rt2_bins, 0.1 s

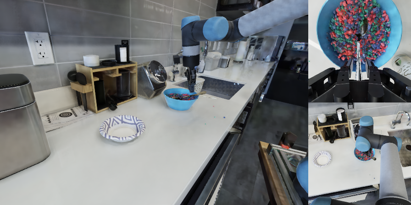R 473 -236 255, -15 -6 -99, 35 -94 1, 27. Camera 363 477 476, 36 -84 -41, -91 -41 5

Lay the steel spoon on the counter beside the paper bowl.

0 127 128 123 129 128 129 175
